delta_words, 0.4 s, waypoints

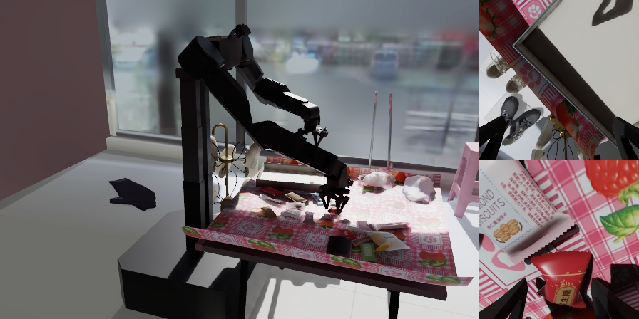R 369 755 1499, 0 100 1, 63 1 -77, 58. L 332 634 1918, 0 100 1, -81 0 -59, 99. Base. Camera 778, 0 34 94, 100 0 0

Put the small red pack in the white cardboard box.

R left 1 down 11 away 1 cw 1 close 1 L left 1 down 1 tipaway 0 B500500500
